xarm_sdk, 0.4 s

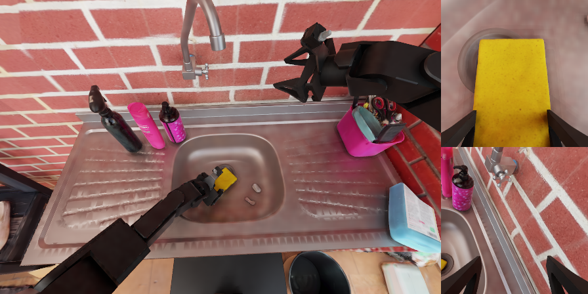R 582 -114 329, 57 68 -47, 82 -40 41, 63. L 453 56 -96, 44 -46 -77, -73 -68 0, 62. Base. Camera 222 27 598, 51 2 -86, 1 -100 -1
right.set_servo_cartesian([582.0, -114.0, 329.0, 138.5, -51.3, 98.8])
right.set_gripper_position(537)
left.set_servo_cartesian([452.9, 56.2, -96.1, -179.7, -39.4, -47.0])
left.set_gripper_position(531)
base.move(0.0, 0.0, 0.0)

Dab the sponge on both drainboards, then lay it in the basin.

right.set_servo_cartesian([582.1, -113.9, 328.9, 138.5, -51.2, 98.8])
right.set_gripper_position(544)
left.set_servo_cartesian([456.5, 48.4, -99.5, -179.8, -39.9, -47.2])
left.set_gripper_position(766)
base.move(0.0, 0.0, 0.1)
